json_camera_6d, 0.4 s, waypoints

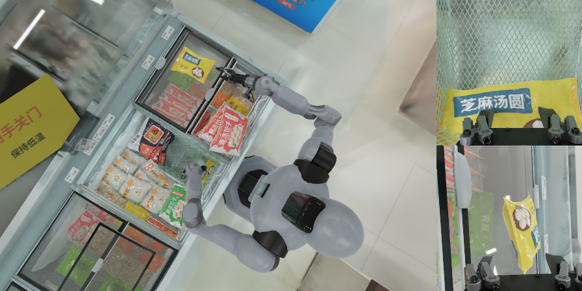R 3 -420 1232, -81 -40 43, -31 -33 -89, 70. L -106 203 1579, 15 16 98, 47 -88 7, 63. Camera 1627, 2 -10 -99
{"right": {"position": [0.003, -0.420, 1.232], "rotation": [-0.493, 0.858, -0.143, -0.311, -0.328, -0.892], "gripper": 0.070}, "left": {"position": [-0.106, 0.203, 1.579], "rotation": [-0.869, -0.451, 0.204, 0.472, -0.879, 0.070], "gripper": 0.063}}

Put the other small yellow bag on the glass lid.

{"right": {"position": [0.004, -0.421, 1.234], "rotation": [-0.494, 0.858, -0.142, -0.316, -0.329, -0.890], "gripper": 0.070}, "left": {"position": [-0.106, 0.206, 1.611], "rotation": [-0.868, -0.449, 0.212, 0.473, -0.877, 0.078], "gripper": 0.064}}
